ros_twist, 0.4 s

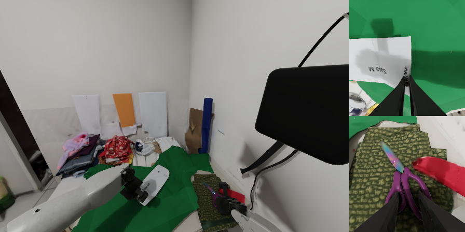R 587 -216 22, 67 -1 -75, -1 -100 0, 40. L 585 286 76, 13 -6 -99, -83 53 -14, 8. Base. Camera 146 61 727, 94 0 -34, 0 -100 0

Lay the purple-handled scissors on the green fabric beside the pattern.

right_twist: {linear: {x: 0.003, y: 0.006, z: -0.003}, angular: {x: 0.00, y: -0.01, z: 0.01}}
right_gripper: {position: 0.000}
left_twist: {linear: {x: -0.112, y: 0.075, z: -0.009}, angular: {x: -0.02, y: -0.04, z: 0.48}}
left_gripper: {position: 0.000}
cmd_vel: {linear: {x: 0.000, y: 0.000}, angular: {z: 0.000}}
